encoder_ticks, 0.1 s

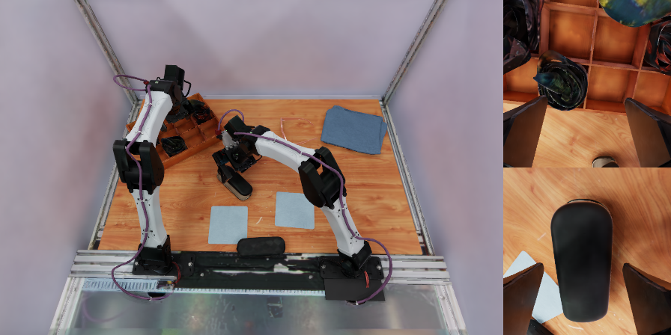R joints 45 130 108 -43 -18 8, 317 92 55, 6 50 -86, 67 -66 -34, 88. L joints -5 122 118 -62 -23 -40, 482 309 153, 40 36 -84, 65 -76 -1, 88. Camera -183 -6 952, 51 3 -86, 2 -100 -2
2561,3524,3274,1558,1843,2136,88,1989,3435,3395,1341,1782,1594,88

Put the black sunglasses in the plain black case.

2580,3520,3288,1540,1889,2129,88,1989,3435,3395,1341,1782,1594,88
